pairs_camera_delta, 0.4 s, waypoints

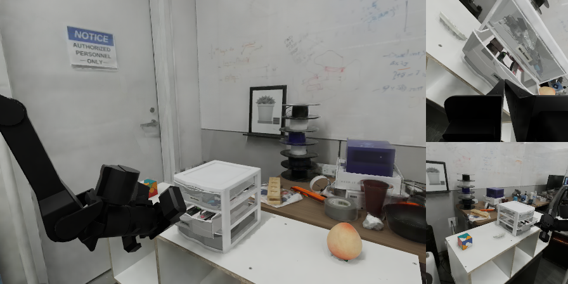R -91 188 559, 60 24 77, 70 -62 -35, 1. Camera 390, -4 -98 -19

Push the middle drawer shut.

position x=+17 y=-5 z=+20 rotation rx=+0.4 ry=+0.6 rz=+0.4 grip=+15
